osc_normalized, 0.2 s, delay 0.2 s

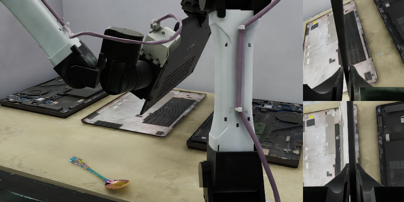R 462 -91 282, 85 11 -51, -2 -97 -25, 7. L 299 -38 157, 99 -8 -11, -12 -90 -41, 6. Camera -503 -410 418, 85 40 -33, 43 -90 0

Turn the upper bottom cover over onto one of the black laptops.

[-0.013, 0.009, 0.048, -0.207, -0.002, 0.007, 1.00, -0.020, -0.096, 0.023, -0.209, 0.000, -0.003, 1.00]
